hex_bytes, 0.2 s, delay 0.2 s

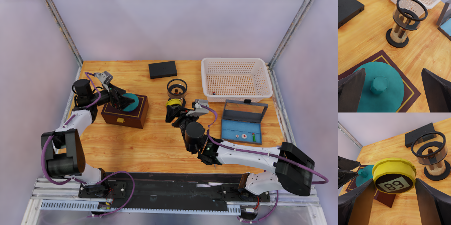R 16 721 445, -22 2 97, 86 48 19, 58. L -199 785 551, 82 18 54, 57 -30 -77, 83. Camera 976, -1 86 50, 100 2 0

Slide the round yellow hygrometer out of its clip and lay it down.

800800800800800800CC28158AD86077278A662007
